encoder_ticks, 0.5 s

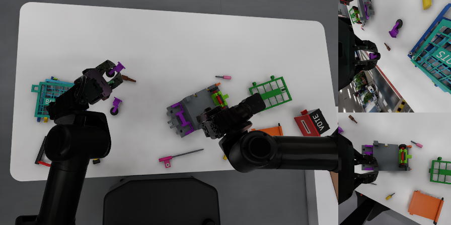R joints -67 -28 97 -111 -160 -61 -74, 381 -64 54, 4 -4 -100, -90 -44 -2, 16. L joints -12 25 -10 -102 156 -36 53, 556 222 92, 59 -39 -71, 76 57 31, 21. Camera 300 194 843, 15 -18 -97, -3 -98 18
1290,1734,3152,788,230,1358,1207,16,1909,2335,1933,885,3818,1639,2656,21

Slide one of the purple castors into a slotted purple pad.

1290,1734,3152,788,230,1358,1207,0,1930,2437,1863,834,3766,1797,2668,0
